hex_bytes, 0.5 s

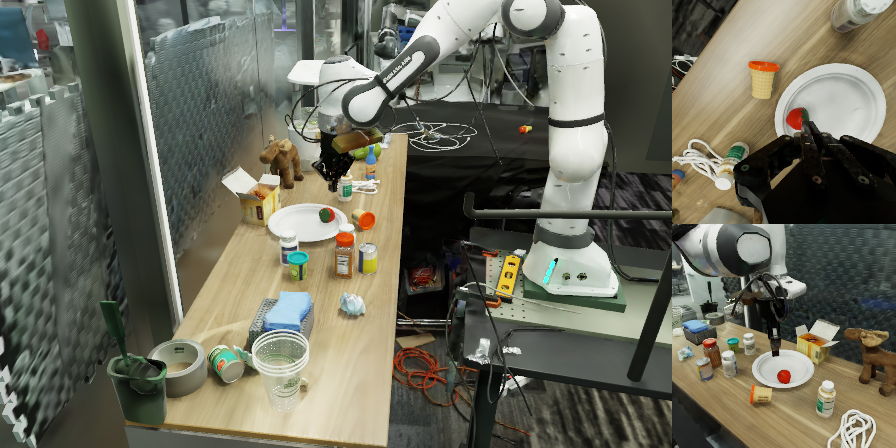R -8 652 1404, -3 100 3, -80 0 -60, 0. Camera 769, 0 48 88, 100 0 0

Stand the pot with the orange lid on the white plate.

9E76DA8548483C98AB412
